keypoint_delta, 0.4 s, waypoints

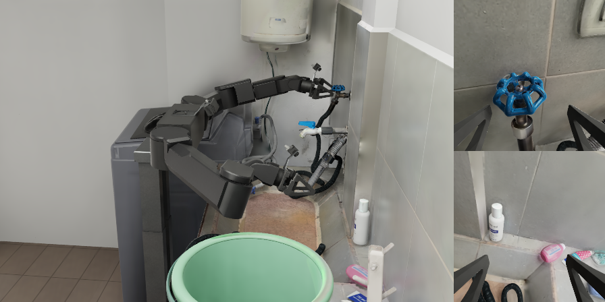R 246 611 1342, 93 34 -12, -3 -26 -96, 90. L 460 490 2103, 94 17 -30, -31 2 -95, 87. Base. Camera 834, 0 34 94, 100 0 0

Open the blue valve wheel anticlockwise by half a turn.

R500500500500501504500499496 L523494521464482461505488453 B500500500
